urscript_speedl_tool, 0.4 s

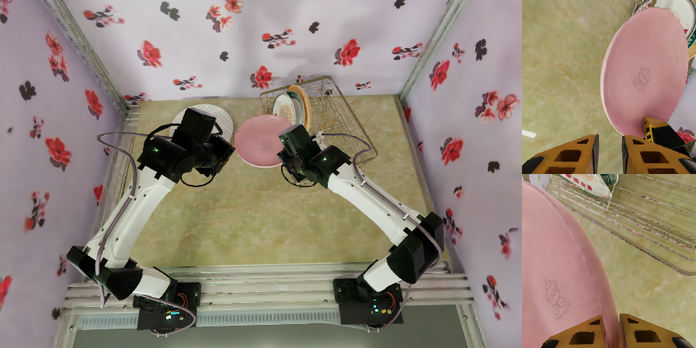R 67 760 456, -23 79 58, 56 59 -59, 6. L -100 676 416, 37 79 48, 58 -61 55, 16. Camera 982, -1 88 47, 100 2 0

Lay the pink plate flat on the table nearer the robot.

speedl(in_tool([-0.001, -0.002, 0.001, 0.00, 0.00, 0.00]), a=5) # right
rq_move(255) # right
speedl(in_tool([0.000, 0.003, -0.004, -0.02, 0.01, -0.01]), a=5) # left
rq_move(211) # left
